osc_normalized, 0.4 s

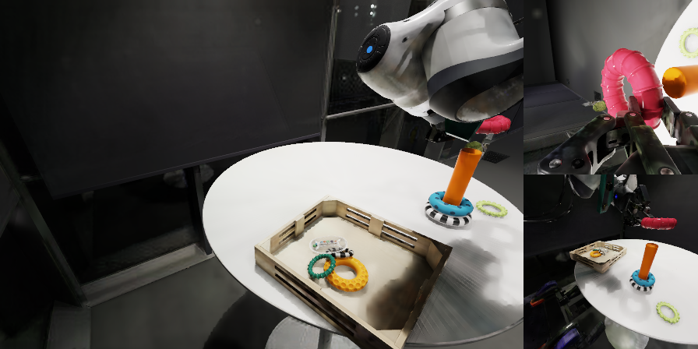R 528 -99 263, -13 -87 -47, 8 46 -88, 27. Camera 283 556 444, 77 -42 -47, -50 -87 -4

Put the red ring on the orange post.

[0.000, 0.000, 0.000, 0.000, 0.000, 0.000, 0.86]
